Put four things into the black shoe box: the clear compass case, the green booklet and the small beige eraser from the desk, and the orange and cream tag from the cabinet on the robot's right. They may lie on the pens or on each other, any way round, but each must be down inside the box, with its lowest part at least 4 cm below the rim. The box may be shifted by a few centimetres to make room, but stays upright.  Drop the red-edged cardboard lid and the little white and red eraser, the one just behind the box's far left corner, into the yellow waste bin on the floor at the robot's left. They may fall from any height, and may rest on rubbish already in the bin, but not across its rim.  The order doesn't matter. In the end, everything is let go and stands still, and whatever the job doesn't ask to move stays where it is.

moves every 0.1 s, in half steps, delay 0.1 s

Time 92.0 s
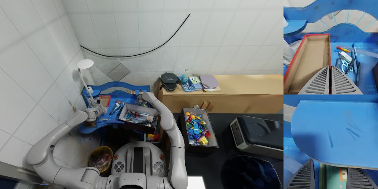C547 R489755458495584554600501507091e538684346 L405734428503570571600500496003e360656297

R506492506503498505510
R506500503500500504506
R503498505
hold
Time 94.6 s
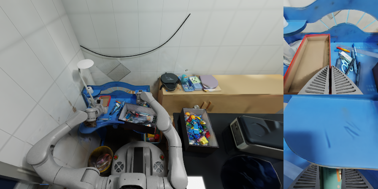C547 R490757458503585553600496502060e531687347 L405734428503570571600500496003e360656297

R505512502
R505516502
R500500500500500500500
hold
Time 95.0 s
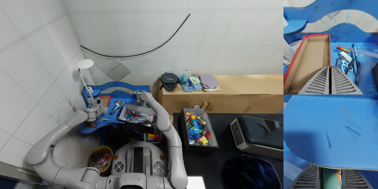C547 R490757458502585553600496502060e531687347 L405734428503570571600500496003e360656297

hold
R501500497
R501498497
hold
R502500499
R502504499
R495504498
R488502500
R484502500
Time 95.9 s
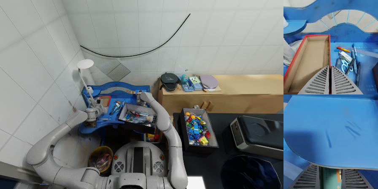C547 R489756458502584553600496502060e530687347 L405734428503570571600500496003e360656297

R483506498
R480506497
R480506497
R490492494
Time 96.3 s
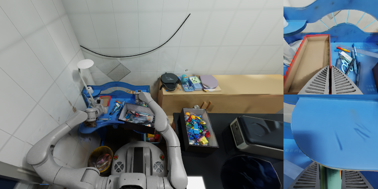C547 R487756458503584554600496502060e528688346 L405734428503570571600500496003e360656297

R500476491
R507478496500496504517
R508490502502492508517
R514496508503492510526
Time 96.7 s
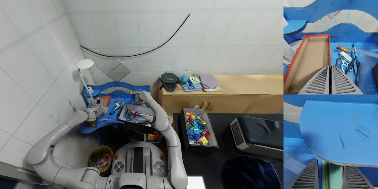C547 R486755457498585553600499505074e531686346 L405734428503570571600500496003e360656297

R516496509503492510519
R516496507504494507518
R513496507503496505511
R507496505502498504506
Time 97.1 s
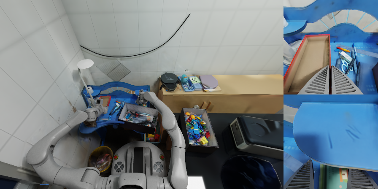C547 R488754458491584554599504510099e539684346 L405734428503570571600500496003e360656297

R505498504
R502498504
R503498505
R503498505
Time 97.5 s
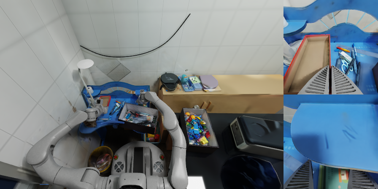C547 R488754458490584554599505511100e541684346 L405734428503570571600500496003e360656297

R502498504
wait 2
R505502502499504498500
R508504502499506498500
R507508501499508498500
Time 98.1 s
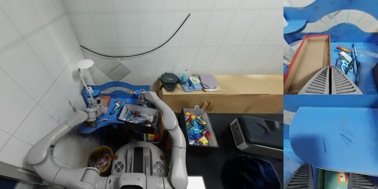C547 R489753459492583555600504509100e540684346 L405734428503570571600500496003e360656297

R509512500497508499500
R509514500497508499500
R506514499496506497500
R504516498
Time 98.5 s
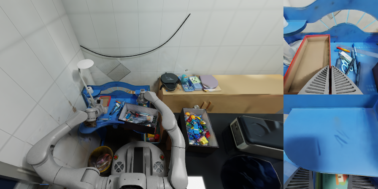C547 R491754460495584555600504503100e538685346 L405734428503570571600500496003e360656297

R503520496497502499500
R505520497
R504520498
R504520498
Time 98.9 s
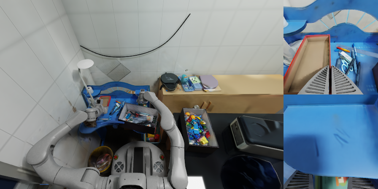C547 R491756460496584554600504502100e537686346 L405734428503570571600500496003e360656297

R504518498
R505518497
R504518495
R504516498
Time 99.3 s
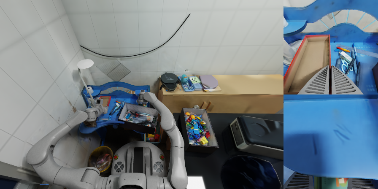C547 R491758460496584554600504502100e537687347 L405734428503570571600500496003e360656297

R504516498e496510500
R505516497
R504518495
R504516498
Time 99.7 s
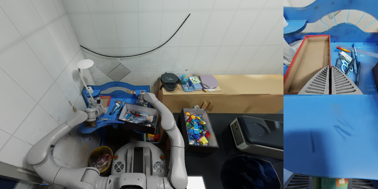C547 R491759460496584554600504502100e538688347 L405734428503570571600500496003e360656297

R504514498
R500500500
hold
hold
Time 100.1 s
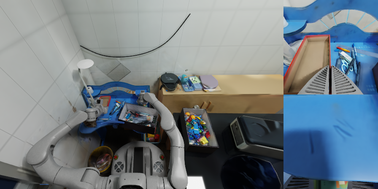C547 R491759461496584554600504502100e537689347 L405734428503570571600500496003e360656297

R500506496
R500506496
R501506497500500500495e511500499
R501504497501500502495e512498500
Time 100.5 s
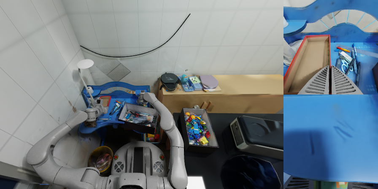C547 R491759460496584554600503502099e537689347 L405734428503570571600500496003e360656297

R502502499501500502493
R504502500500500500493
R504502500499500498493
R504502500499500498493
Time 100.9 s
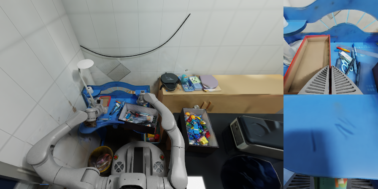C547 R491759460495584554600504502093e538688347 L405734428503570571600500496003e360656297

R503502501500500500495
R503502501500500500495
R502502499500500500507
hold
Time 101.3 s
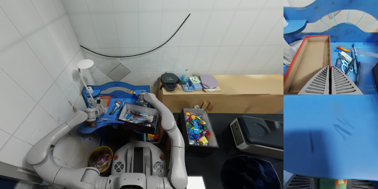C547 R491759460495584554600505502093e538688347 L405734428503570571600500496003e360656297

R502496499
R501492497
R501482493
R496470489
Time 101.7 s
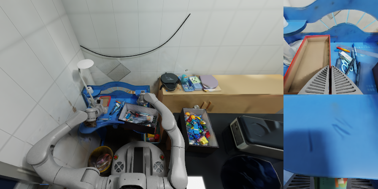C547 R491759459496584554600504502093e539687346 L405734428503570571600500496003e360656297

R492458486
R492454486
R492460490
R493470492
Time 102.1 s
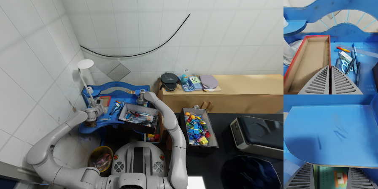C547 R491752457496584554600504502093e541684346 L405734428503570571600500496003e360656297

R494482494
R495490498
R496494500
R496494500
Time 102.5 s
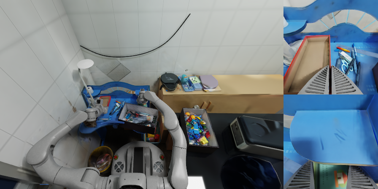C547 R490750456496584554600504502093e541683346 L405734428503570571600500496003e360656297

R495494498
R495494498
R496494500
hold
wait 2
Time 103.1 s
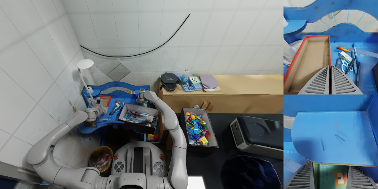C547 R490750456495584554600504502093e541682346 L405734428503570571600500496003e360656296

hold
R496494500504502498500 L495496491497502499500
R493488499508504498500 L491492480494504501500
R483476502515508499500 L482482460489506501500
R475468505520512498500 L476474445485510501500
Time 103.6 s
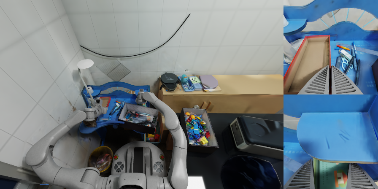C547 R488748456498581559600503500093e543681345 L403733424505574567600500493003e359655294

R482476505513508499500 L483478466491506500500e504482477
R474480507516506500500e502478495 L482478464489506501500e506480481
R464478509522506499500e493476495 L479466450487510501500
R450474505522506499500 L476464445485510501500
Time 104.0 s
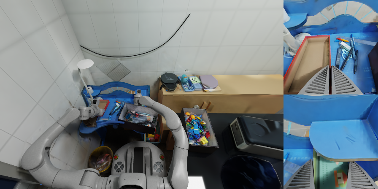C547 R481743457501573568600503495093e543678345 L399729414508580559599500487003e360652290

R446478509524506498500 L477462446488508502500
R436484512524504498500 L477454446489508501500
R436494508522502499500e451496502 L481454449489506501500e517464477
R439488506524500498500e453488498 L483450452492504502500e523458476
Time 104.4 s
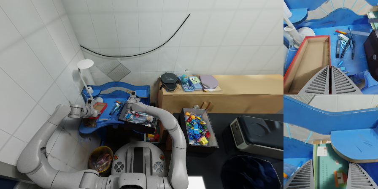C547 R470740459504561579600503492093e537677345 L395722402510586551598499482003e361648286

R433466507527498499500 L482440455495502503500
R447468507521496497500 L486450467496502502500
R463458504522492495500 L485458469496502502500
R470440503528488494500e491458487 L489460463495502503500
